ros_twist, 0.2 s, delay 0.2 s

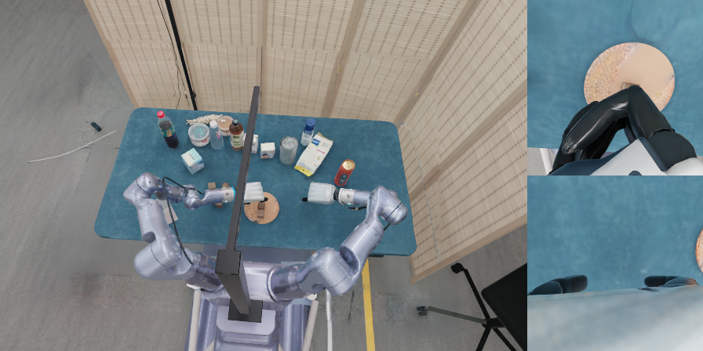R 369 -230 107, 0 0 -100, 5 100 0, 61, tips -13 89 124, -24 139 140, -27 79 87, -39 82 70, -56 79 65. L 361 25 59, -7 -8 -99, 22 -97 7, 41, tips 9 95 116, 28 131 139, 30 80 88, 41 82 68, 57 79 64. Camera -170 -46 1295, 47 3 -88, 10 -100 2

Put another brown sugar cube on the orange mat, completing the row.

right_twist: {linear: {x: 0.000, y: 0.000, z: 0.000}, angular: {x: 0.00, y: 0.00, z: 0.00}}
right_gripper: {position: 0.067}
right_thumb: {thumb_x: 0.000, thumb_y: 0.000, thumb_z: 0.000}
right_index: {index_x: 0.000, index_y: 0.000, index_z: 0.000}
right_middle: {middle_x: 0.000, middle_y: 0.000, middle_z: 0.000}
right_ring: {ring_x: 0.000, ring_y: 0.000, ring_z: 0.000}
right_little: {little_x: 0.000, little_y: 0.000, little_z: 0.000}
left_twist: {linear: {x: 0.001, y: 0.095, z: -0.003}, angular: {x: -0.25, y: 0.24, z: 0.64}}
left_gripper: {position: 0.048}
left_thumb: {thumb_x: 0.000, thumb_y: 0.000, thumb_z: 0.000}
left_index: {index_x: 0.000, index_y: 0.000, index_z: 0.000}
left_middle: {middle_x: 0.000, middle_y: 0.000, middle_z: 0.000}
left_ring: {ring_x: 0.000, ring_y: 0.000, ring_z: 0.000}
left_little: {little_x: 0.000, little_y: 0.000, little_z: 0.000}
